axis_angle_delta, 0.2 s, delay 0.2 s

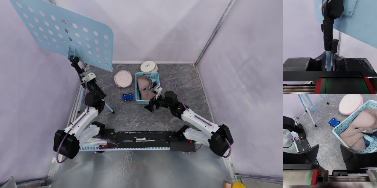R 199 -43 166, 39 83 -40, 82 -51 -24, 84. L 263 380 384, 64 67 37, 73 -68 -2, 19. Camera -192 12 971, 50 0 -87, 4 -100 2

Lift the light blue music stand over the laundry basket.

right position: 1.3 1.5 5.4; rotation: 0.85 -0.49 0.19 8.0
left position: -0.5 -0.2 3.6; rotation: 0.67 -0.68 -0.31 1.6; gripper: 0.0
